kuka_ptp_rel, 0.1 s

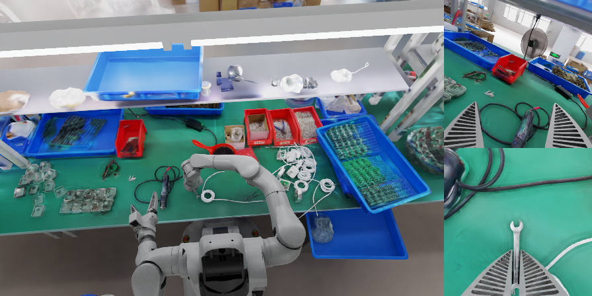R joints 16 5 -113 -63 154 -39 -52, 472 135 32, 13 6 -99, 43 -90 0, 9. L joints 143 -2 -20 -163 -42 18 14, 346 362 231, 91 22 -36, 33 -89 30, 119. Camera -148 -3 1407, 54 -3 -84, -8 -100 -2

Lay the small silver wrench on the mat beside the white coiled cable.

R: PTP_REL {A1 -0.20, A2 0.41, A3 -0.41, A4 0.60, A5 -0.10, A6 0.03, A7 0.49}
R: GRIP(0.0)
L: PTP_REL {A1 0.22, A2 0.65, A3 0.07, A4 0.15, A5 -0.18, A6 -0.58, A7 0.35}
